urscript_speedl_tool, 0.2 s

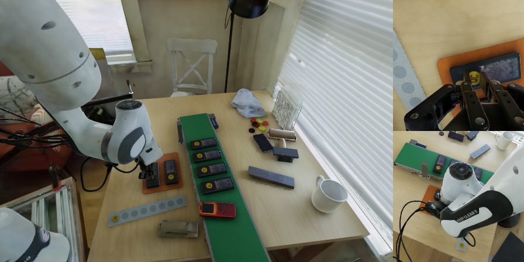R -198 640 438, -2 100 0, 4 0 100, 21. Camera 679, -1 68 74, 100 2 0

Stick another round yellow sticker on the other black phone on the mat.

speedl(in_tool([0.002, -0.023, 0.020, 0.00, 0.00, 0.00]), a=5)
rq_move(226)
